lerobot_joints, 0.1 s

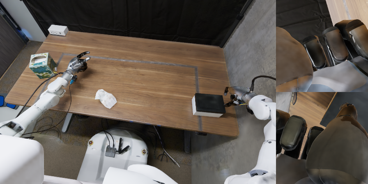R joints -64 -76 12 -64 -29 36 18, 484 -646 124, 0 -5 -100, -99 15 -1, 58, tips -26 -134 242, -25 -204 243, -3 -143 149, 20 -139 146, 38 -146 136. L joints 48 31 22 -74 -39 -15 1, 660 205 143, 51 -84 18, 80 39 -45, 95, tips -32 111 242, -35 223 241, -4 148 150, 15 150 144, 34 154 132. Camera 31 -214 876, 50 8 -87, 16 -99 0
{"right_j1.pos": -64.3, "right_j2.pos": -75.7, "right_j3.pos": 11.6, "right_j4.pos": -63.7, "right_j5.pos": -28.8, "right_j6.pos": 36.3, "right_j7.pos": 18.2, "right_grip.pos": 61, "right_thumb_x.pos": -25.6, "right_thumb_y.pos": -134.2, "right_thumb_z.pos": 242.4, "right_index_x.pos": -24.9, "right_index_y.pos": -203.8, "right_index_z.pos": 242.9, "right_middle_x.pos": -3.0, "right_middle_y.pos": -143.1, "right_middle_z.pos": 148.9, "right_ring_x.pos": 20.3, "right_ring_y.pos": -139.5, "right_ring_z.pos": 146.1, "right_little_x.pos": 37.8, "right_little_y.pos": -145.6, "right_little_z.pos": 136.4, "left_j1.pos": 48.2, "left_j2.pos": 30.6, "left_j3.pos": 22.3, "left_j4.pos": -73.6, "left_j5.pos": -39.5, "left_j6.pos": -14.5, "left_j7.pos": 1.1, "left_grip.pos": 100, "left_thumb_x.pos": -32.4, "left_thumb_y.pos": 111.5, "left_thumb_z.pos": 242.4, "left_index_x.pos": -34.8, "left_index_y.pos": 222.9, "left_index_z.pos": 240.8, "left_middle_x.pos": -4.4, "left_middle_y.pos": 148.3, "left_middle_z.pos": 149.6, "left_ring_x.pos": 14.9, "left_ring_y.pos": 149.9, "left_ring_z.pos": 143.9, "left_little_x.pos": 33.6, "left_little_y.pos": 153.8, "left_little_z.pos": 132.3}

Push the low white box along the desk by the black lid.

{"right_j1.pos": -66.3, "right_j2.pos": -76.6, "right_j3.pos": 13.4, "right_j4.pos": -65.8, "right_j5.pos": -32.3, "right_j6.pos": 35.3, "right_j7.pos": 16.8, "right_grip.pos": 63, "right_thumb_x.pos": -25.6, "right_thumb_y.pos": -134.3, "right_thumb_z.pos": 242.4, "right_index_x.pos": -24.9, "right_index_y.pos": -203.8, "right_index_z.pos": 242.9, "right_middle_x.pos": -3.0, "right_middle_y.pos": -143.1, "right_middle_z.pos": 148.9, "right_ring_x.pos": 20.3, "right_ring_y.pos": -139.5, "right_ring_z.pos": 146.1, "right_little_x.pos": 37.8, "right_little_y.pos": -145.6, "right_little_z.pos": 136.4, "left_j1.pos": 48.2, "left_j2.pos": 30.6, "left_j3.pos": 22.3, "left_j4.pos": -73.6, "left_j5.pos": -39.5, "left_j6.pos": -14.5, "left_j7.pos": 1.1, "left_grip.pos": 100, "left_thumb_x.pos": -32.4, "left_thumb_y.pos": 111.5, "left_thumb_z.pos": 242.4, "left_index_x.pos": -34.8, "left_index_y.pos": 222.9, "left_index_z.pos": 240.8, "left_middle_x.pos": -4.4, "left_middle_y.pos": 148.3, "left_middle_z.pos": 149.6, "left_ring_x.pos": 14.9, "left_ring_y.pos": 149.9, "left_ring_z.pos": 143.9, "left_little_x.pos": 33.6, "left_little_y.pos": 153.8, "left_little_z.pos": 132.3}
